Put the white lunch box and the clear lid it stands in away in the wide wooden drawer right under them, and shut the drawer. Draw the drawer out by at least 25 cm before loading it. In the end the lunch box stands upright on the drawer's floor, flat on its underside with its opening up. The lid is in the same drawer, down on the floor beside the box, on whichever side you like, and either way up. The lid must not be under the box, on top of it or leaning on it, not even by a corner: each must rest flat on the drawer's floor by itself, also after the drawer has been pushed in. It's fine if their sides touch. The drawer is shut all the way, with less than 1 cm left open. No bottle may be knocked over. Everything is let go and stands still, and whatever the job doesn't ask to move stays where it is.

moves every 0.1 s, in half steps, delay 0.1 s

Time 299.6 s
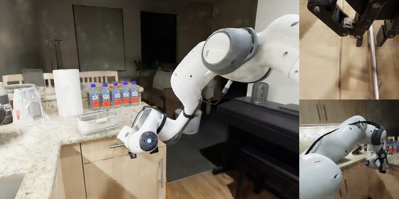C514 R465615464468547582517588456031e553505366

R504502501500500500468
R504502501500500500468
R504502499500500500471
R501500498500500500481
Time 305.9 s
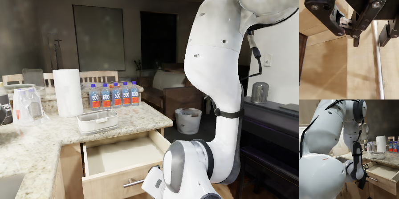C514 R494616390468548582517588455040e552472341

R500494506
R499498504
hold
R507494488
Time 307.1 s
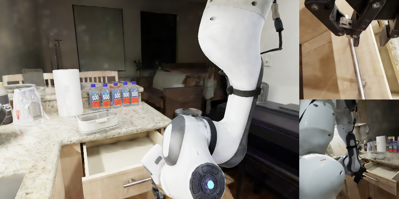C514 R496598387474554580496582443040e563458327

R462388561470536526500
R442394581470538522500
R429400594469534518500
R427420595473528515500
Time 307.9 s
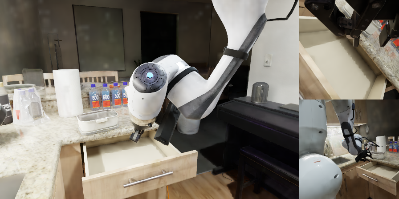C514 R485570409491567574457564436040e570453320

R442492571479510514500
R436488582478512518500
R431486594476512520500
R428490599477512522500
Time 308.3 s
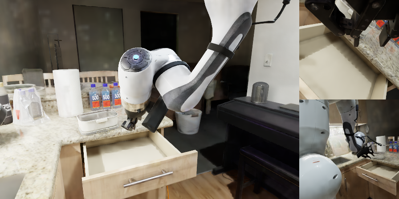C514 R480566417492572569446555436040e569455326

R427494601477510522500
R425498602477510524500
R423502602477510524500
R421502605478510526500
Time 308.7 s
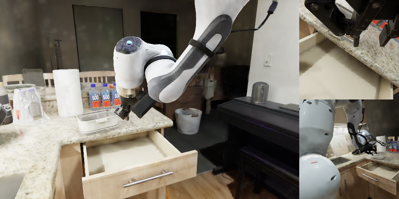C514 R473562429490577563434542438040e567459334

R435508578482504519500
R436508580482504519500
R434506583483508521500
R431500594481510523500e469570574
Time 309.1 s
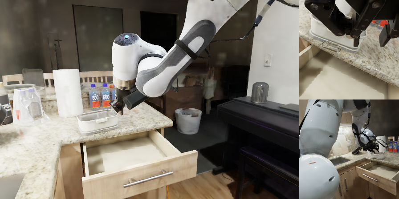C514 R466561439485581557426530440040e565465342

R445504578485506516500
R446506582485508516500
R446508588484510517500
R440504598482512519500
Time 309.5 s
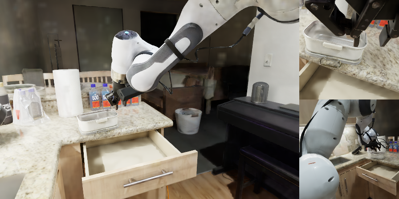C514 R460558448480583553419517443040e563471348

R448508579485508514500
R446510582485508514500
R448512579485508514500
R446510582485508514500
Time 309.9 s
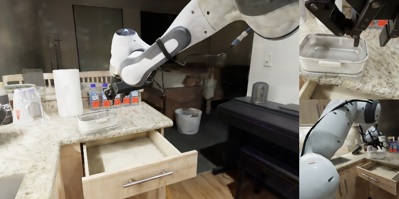C514 R455556458476584549415506448040e560479354

R451512576485508514500
R460516562488504509500
R466520554490504509500
R471520549491502506500
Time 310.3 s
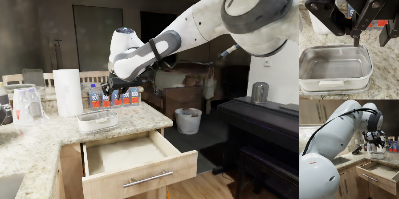C514 R450555465473585545412497453040e557487359

R474520544493502506500
R477518541493500504500
R480520536493500504500
R482520535495500503500
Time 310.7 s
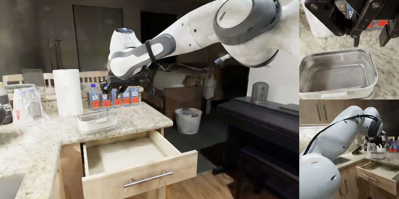C514 R447554469471585544411493456040e554493361

R484520533495500503500
R484522533495500503500
R488522528
R491524523
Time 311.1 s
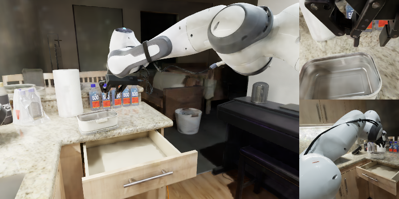C514 R445553472470585543410490457040e552497362

R496526517
R498526515
R499524513498494499500
R501524510497494497500
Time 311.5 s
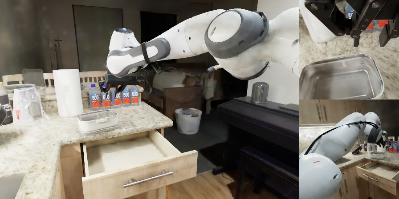C514 R445554473470585543410489458040e550500362

R501518512
R499508513
R501498510
R500492506
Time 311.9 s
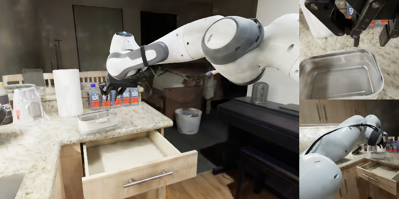C514 R444558474470586541411489456040e549503363

R500492502
R502494500
hold
R504502499
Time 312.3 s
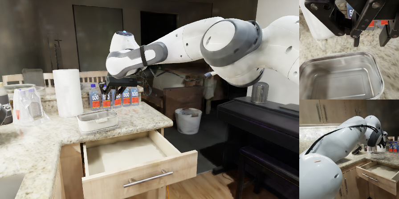C514 R444556474469586541411489456040e548504363

R504502499
R504502499
R504502499
R504502499
R504502499
R504502499
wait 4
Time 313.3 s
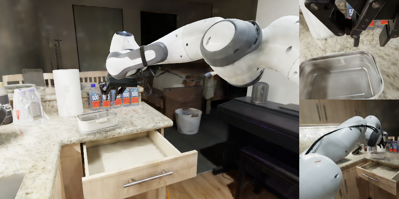C514 R444557474470586541411490456040e549504363

R501496498
R502496500
R508514500498498499500
R513532501495496497500
R521558501490492494500
R523576502486490493500
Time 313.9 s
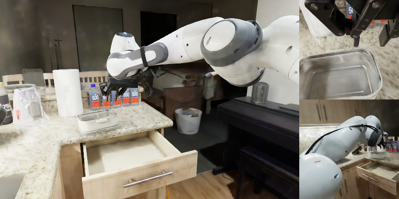C514 R446559474470587540411490455040e549504363

R517568504488490495500
R508566506491492498500
R500556508494494501500
R494550510496496501500
